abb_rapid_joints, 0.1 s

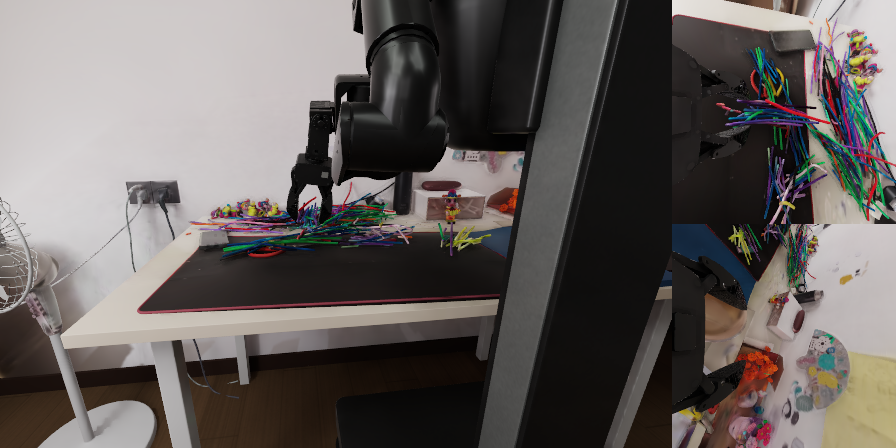R joints 32 -9 -59 -140 -1 42 77, 274 -446 238, 75 29 -59, 39 -92 4, 92. L joints 35 4 0 -149 -86 89 -82, 183 351 93, 34 11 -94, -5 -99 -14, 48. Camera -512 370 291, 95 -12 -29, -13 -99 0
T_ROB_R: MoveAbsJ [31.7,-8.5,-59.3,-140.0,-0.8,42.5,76.9], vmax, fine, tool0;
T_ROB_R: g_MoveTo 92.4;
T_ROB_L: MoveAbsJ [35.2,4.1,0.3,-148.7,-86.2,89.4,-81.6], vmax, fine, tool0;
T_ROB_L: g_MoveTo 47.6;

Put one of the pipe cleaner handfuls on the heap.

T_ROB_L: MoveAbsJ [35.4,4.6,2.9,-150.9,-90.7,87.6,-89.4], vmax, fine, tool0;
T_ROB_L: g_MoveTo 4.7;
